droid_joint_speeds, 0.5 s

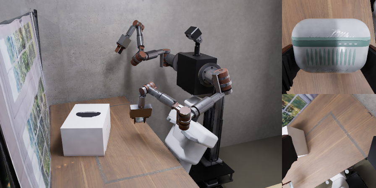R joints -1 104 131 -118 -71 130 -29, 470 -433 516, 57 -3 -82, -55 -76 -35, 72. L joints 18 65 -25 -84 -84 84 34, 493 171 130, -6 -38 -92, -99 17 -1, 61. Camera 1037 1672 915, -33 -88 -34, -94 35 0

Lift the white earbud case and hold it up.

[-0.13, -0.01, -0.07, 0.04, 0.25, -0.11, -0.06, 0.00, 0.00, 0.00, 0.00, 0.00, 0.00, 0.00, 0.00, 0.31]
